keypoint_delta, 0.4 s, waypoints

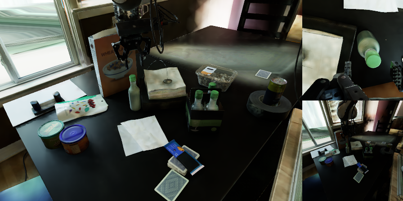R -74 320 665, 2 100 1, -94 2 -35, 55. Camera 534, -2 59 81, 100 3 0

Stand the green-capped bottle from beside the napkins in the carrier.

R492513506491502497500499498
